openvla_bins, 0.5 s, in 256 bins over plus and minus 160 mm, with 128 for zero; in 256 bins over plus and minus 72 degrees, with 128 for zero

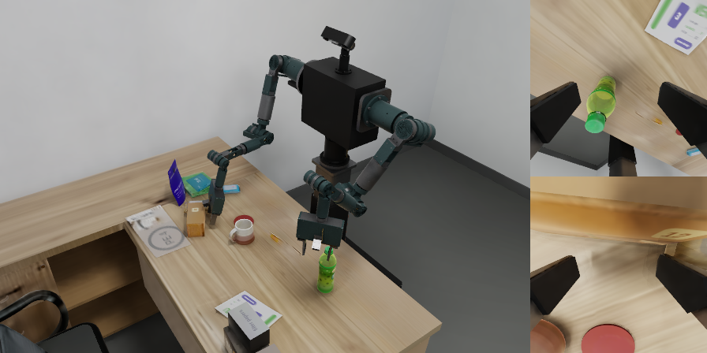R -243 180 2114, -25 83 50, -19 -55 82, 80. L 180 270 1637, -4 83 56, -96 -19 20, 80. Camera 1383, 0 -83 -56

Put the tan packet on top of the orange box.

133 129 146 128 122 124 255 128 128 128 128 128 128 255
